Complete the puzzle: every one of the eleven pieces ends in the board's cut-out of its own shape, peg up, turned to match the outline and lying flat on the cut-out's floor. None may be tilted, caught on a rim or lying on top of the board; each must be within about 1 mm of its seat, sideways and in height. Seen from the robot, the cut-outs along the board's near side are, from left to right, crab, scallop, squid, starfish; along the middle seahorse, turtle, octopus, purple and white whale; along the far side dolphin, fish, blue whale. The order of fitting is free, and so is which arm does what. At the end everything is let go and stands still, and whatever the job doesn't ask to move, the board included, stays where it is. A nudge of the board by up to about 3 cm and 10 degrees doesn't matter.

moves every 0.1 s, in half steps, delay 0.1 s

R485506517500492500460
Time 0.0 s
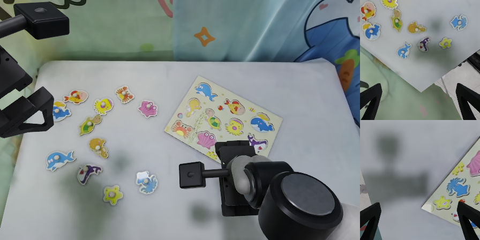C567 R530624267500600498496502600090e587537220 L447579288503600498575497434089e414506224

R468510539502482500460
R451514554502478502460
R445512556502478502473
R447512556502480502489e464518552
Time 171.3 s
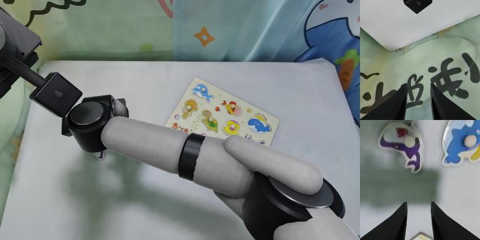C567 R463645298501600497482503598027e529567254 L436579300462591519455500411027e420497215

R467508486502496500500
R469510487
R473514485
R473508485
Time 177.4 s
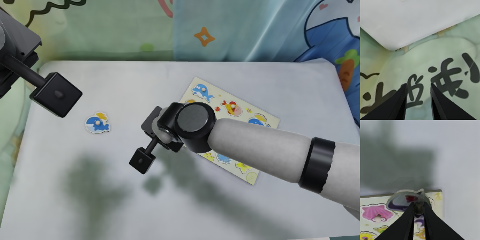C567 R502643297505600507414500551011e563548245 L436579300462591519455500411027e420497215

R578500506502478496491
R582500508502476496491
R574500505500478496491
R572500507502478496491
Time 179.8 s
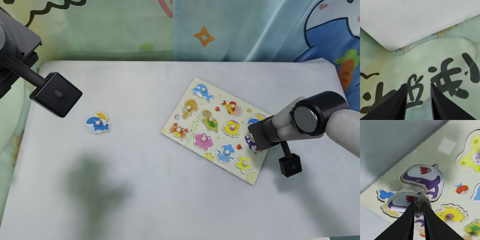C567 R561648301503599517407509464011e575542236 L436579300462591519455500411027e420497215

R502514496
R500510494
R496508492
R496508490
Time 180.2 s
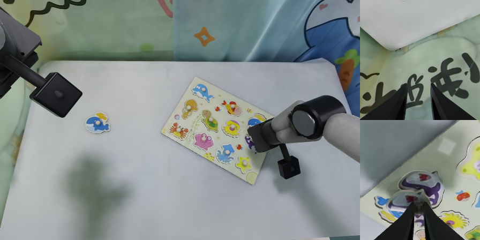C567 R561650300503599517407509463011e575542236 L436579300462591519455500411027e420497215

R494508490
R498504494
R502502496
hold
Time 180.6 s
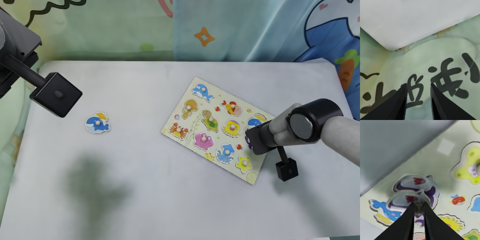C567 R560650299503599517407509463011e575543235 L436579300462591519455500411027e420497215

hold
hold
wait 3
R500502496
R498504492
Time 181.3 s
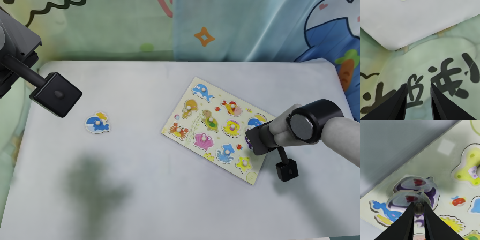C567 R560651298503599517407509463011e575542235 L436579300462591519455500411027e420497215

R498506490
R500504494
R500504492
R500504492
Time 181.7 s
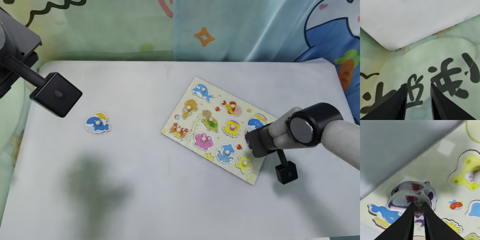C567 R560651297503598517407509463011e576542235 L436579300462591519455500411027e420497215

R498504492
R498500494
R498500490
R498500490
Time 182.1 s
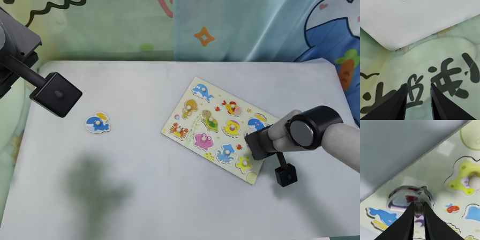C567 R560652295503599517407509463011e576542234 L436579300462591519455500411027e420497215

R500500494
R500500496
hold
hold
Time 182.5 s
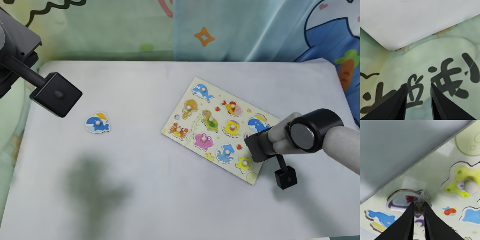C567 R560652294503599517407509463011e577542233 L436579300462591519455500411027e420497215

hold
hold
R502502498
R502502500
R502500500
R500500498
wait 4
R502500500500500500514
R502500500500500500512
R500500500500500500509
hold
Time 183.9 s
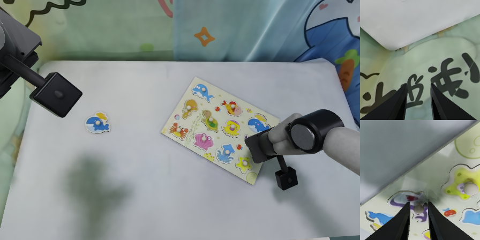C567 R560652294503599517407509463021e577542233 L436579300462591519455500411027e420497215

hold
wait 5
R484486503500508502507
R468472506498516504508
R451468512494526506505
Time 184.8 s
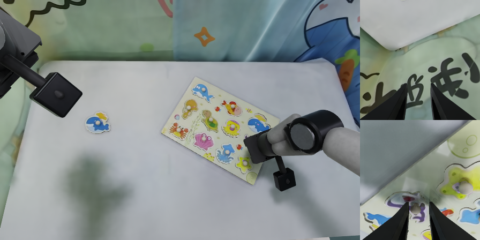C567 R557651293502599515405507469027e576541234 L436579300462591519455500411027e420497215

R445468519494534506500
R433480517494534506500
R427486513494532506500
R451490512498520504500
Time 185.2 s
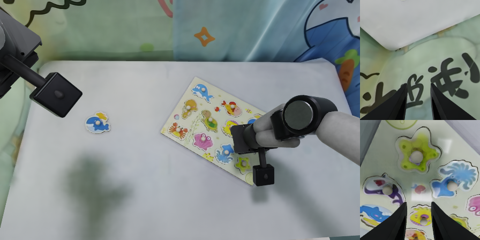C567 R544646295501600509400502494028e574541236 L436579300462591519455500411027e420497215

R451490514498518504500
R441490513496524504500
R443490513498520506500
R437492513498520506500
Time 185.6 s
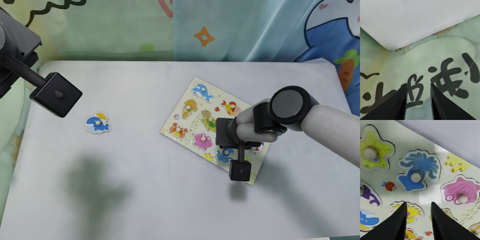C567 R534645297499600507400499507028e572542238 L436579300462591519455500411028e420497215

R434496509494526506500
R440496509496522504500
R434496509496520506500
R432496509494526506500
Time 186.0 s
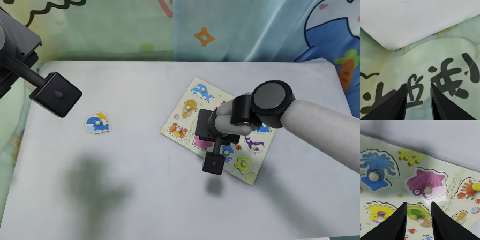C567 R522644299498600503404497527028e569544242 L436579300462591519455500411028e420497215

R442496509496522506500
R434496509496520506500
R430498509494526506500
R436498509496522506500
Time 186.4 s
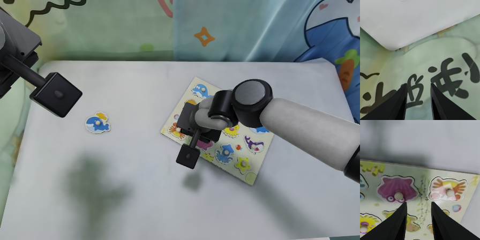C567 R512644301495600501409495542028e566547244 L436579300462591519455500411028e420497215

R434498509496522506500
R429500511494528504500
R442500509496520504500
R436500507496518506500
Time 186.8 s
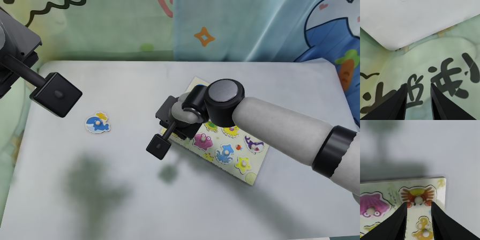C567 R498643303492600499416493555028e561551247 L436579300462591519455500411028e420497215

R435502511494526506500
R443502511496524504500
R432500507496522506500
R430500509494526506500
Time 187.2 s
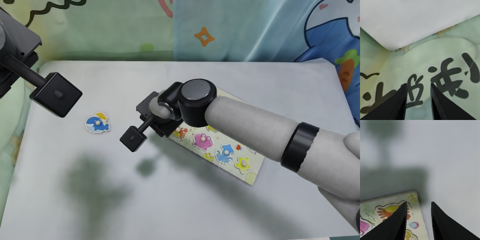C567 R488644305489599498428493569028e554555250 L436579300462591519455500411028e420497215

R440500509494522506500
R436502505494522506500
R432504509494528506500
R442504505496522506500
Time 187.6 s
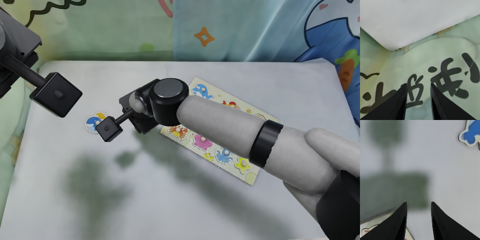C567 R474644307485599497443494582028e545560253 L436579300462591519455500411028e420497215

R434502505494520508500
R431504511494528508500
R447504510496524506500
R438504501496520506500
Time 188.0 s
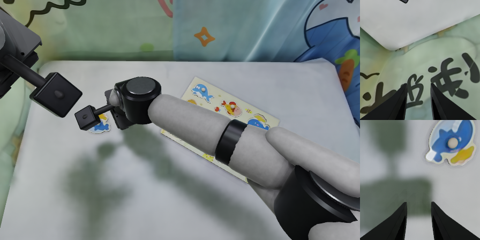C567 R464645308481598496455495589028e537564254 L436579300462591519455500411028e420497215

R444506509496526506500
R450504508496522506500
R454504504496518506500
R464506508496520504500
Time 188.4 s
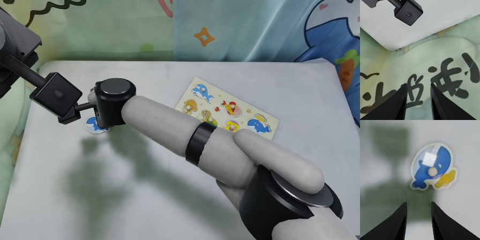C567 R455646309478597496469497595028e529567255 L436579300462591519455500411028e420497215

R470506507498518504500
R472504503498514504500
R480502503498510502500
R488504505498512502500
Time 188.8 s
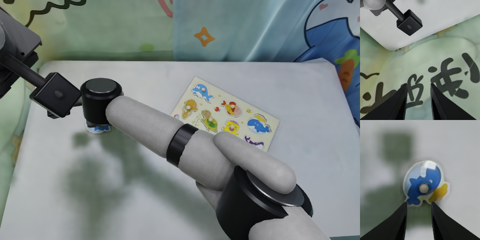C567 R450647310476597496479499598028e523569255 L436579300462591519455500411028e420497215

R488506505498512502500
R490508504498512502500
R490506502498512502500
R488504501498512504500
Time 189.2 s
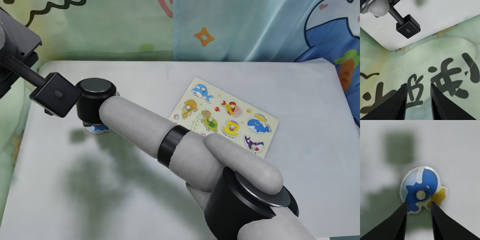C567 R448648310474597497487500599028e521570254 L436579300462591519455500411028e420497215

R488506503498512504500
R494506502500508502500
hold
hold
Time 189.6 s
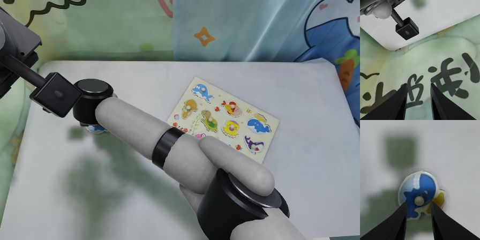C567 R447649311473596498492500600028e519571254 L436579300462591519455500411028e420497215

hold
hold
R498508502
R498512502
R496510500
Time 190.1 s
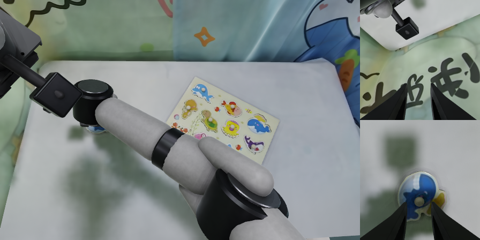C567 R447650310473596497493501600028e518572254 L436579300462591519455500411028e420497215

R496508502
R496508502
R496510502
R498508502
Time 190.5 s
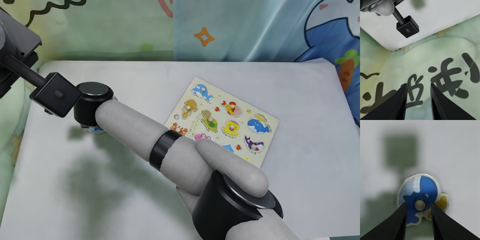C567 R446652310473596498493501600028e518572253 L436579300462591519455500411028e420497215

R498506502
R498506502
R498506502
R498504502
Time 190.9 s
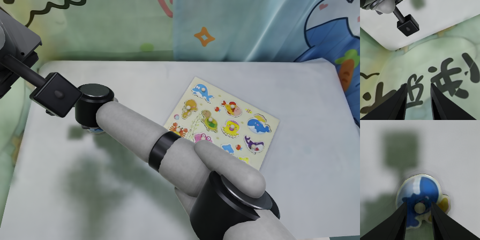C567 R447653310473596498493501600028e517573253 L436579300462591519455500411028e420497215

hold
R498498504
hold
hold
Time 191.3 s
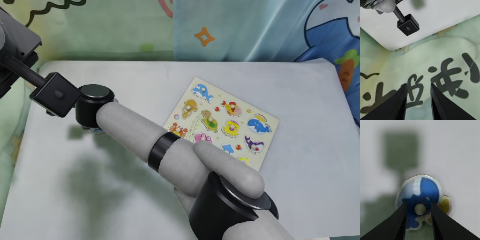C567 R446653311473596498493500600028e517573253 L436579300462591519455500411028e420497215

hold
hold
R500500500500498500472
R500500500500498500472
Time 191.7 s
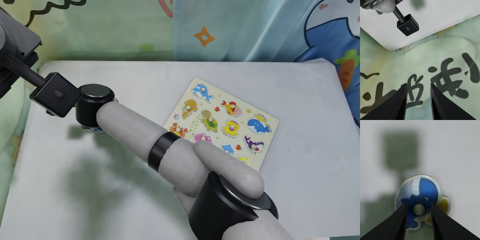C567 R446653311473596498492500600013e517573253 L436579300462591519455500411028e420497215

R500500500500500500486
R500500500500500500491
R500500500500500500491
R500500500500500500491
R518482497498500498491
R536466496
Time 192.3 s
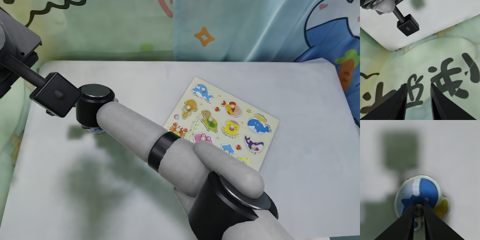C567 R446652310472596497492500600011e519572253 L436579300462591519455500411028e420497215

R562466499498500498491
R580480500496502496491
R586490498494502494491
R582492496
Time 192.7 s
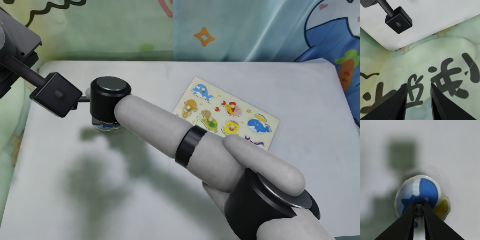C567 R458646310473596496492502600011e531570254 L436579300462591519455500411028e420497215

R578488496
R580492496
R582496496496500498491
R580498494
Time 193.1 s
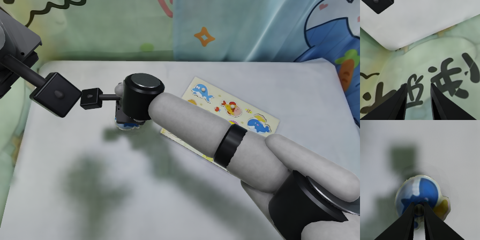C567 R475644310473596495493503600011e545567252 L436579300462591519455500411028e420497215

R576496494496500498491
R578496496
R578494498
R576494496496500500491
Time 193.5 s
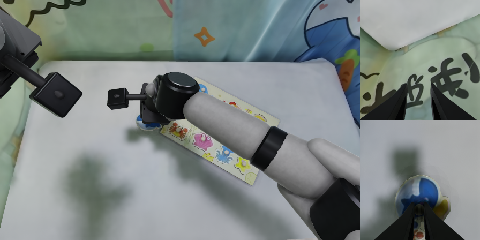C567 R487643310474596494493504600011e554565250 L436579300462591519455500411028e420497215

R578496496
R576494498496500498491
R574494497
R574496495
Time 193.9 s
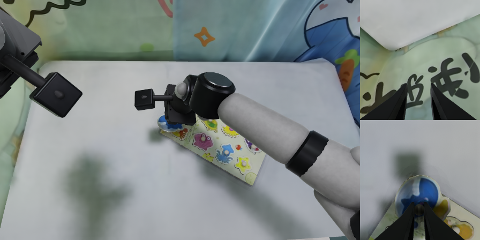C567 R502643309476597491493507599011e563561246 L436579300462591519455500411028e420497215

R576498496498502500491
R576500494496502500491
R576500494
R574502493496500500491
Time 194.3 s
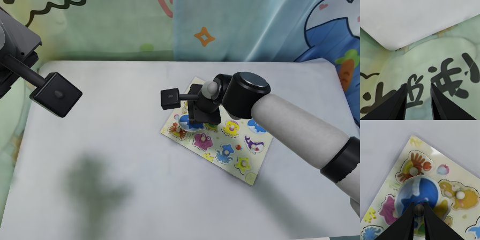C567 R518642309476597491493508599011e570558242 L436579300462591519455500411028e420497215

R576504494494502498491
R548502494
R552504494
R562502495
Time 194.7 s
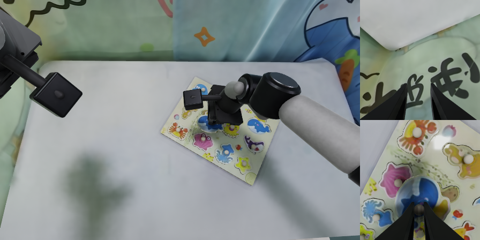C567 R528642309476597489493509599011e574556239 L436579300462591519455500411028e420497215

R574504493496502500491
R586506494496504498491
R578506494496500498491
R576506494
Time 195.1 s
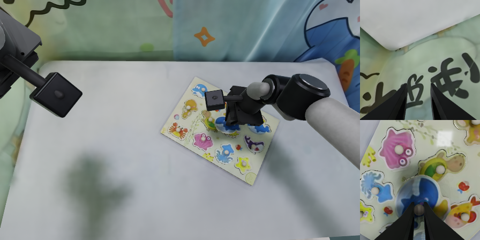C567 R542642308477596488493511599011e578554236 L436579300462591519455500411028e420497215

R578506494496502498491
R580508492
R576510492496502498491
R568510493
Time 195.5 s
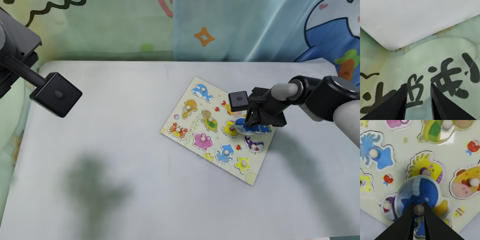C567 R557643308477596487494512599011e580554234 L436579300462591519455500411028e420497215

R556510493496500498491
R544508494
R532512495496500500491
R524514497
